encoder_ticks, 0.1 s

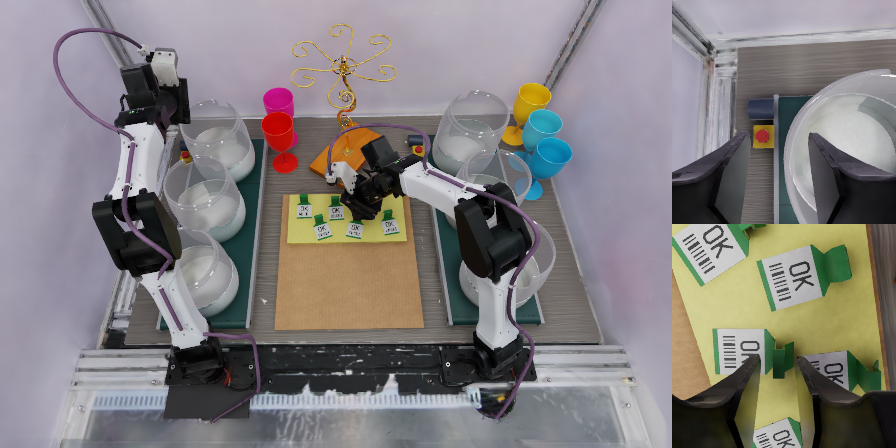R joints 30 116 85 -33 -26 -41, 373 -26 58, 13 59 -80, 98 -22 0, 27. L joints 12 115 108 -22 6 12, 569 411 236, 87 7 -50, 1 -99 -13, 41. Camera -169 8 955, 49 2 -87, -1 -100 -2
2389,3372,3021,1677,1755,1576,27,2179,3358,3277,1794,2117,2183,41

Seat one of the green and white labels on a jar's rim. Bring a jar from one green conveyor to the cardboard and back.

2389,3387,3021,1683,1756,1582,26,2177,3377,3247,1798,2115,2182,40
